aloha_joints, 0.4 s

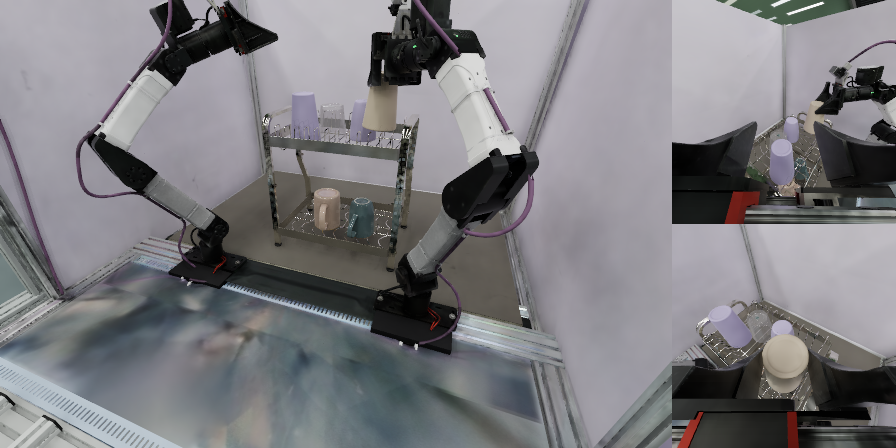R joints 42 65 110 -52 5 0, 225 -136 509, 79 59 -14, 60 -80 -2, 66. L joints -24 54 97 -20 26 -11, 174 141 601, 57 -74 35, -79 -61 0, 91. Camera -578 -304 584, 81 29 -51, 34 -94 0
[-0.424, 0.944, 1.696, -0.349, 0.456, -0.186, 0.99, 0.724, 1.134, 1.918, -0.908, 0.089, 0.007, 0.72]

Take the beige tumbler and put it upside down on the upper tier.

[-0.424, 0.944, 1.696, -0.349, 0.456, -0.186, 1.00, 0.713, 1.057, 1.696, -0.782, 0.091, -0.027, 0.27]
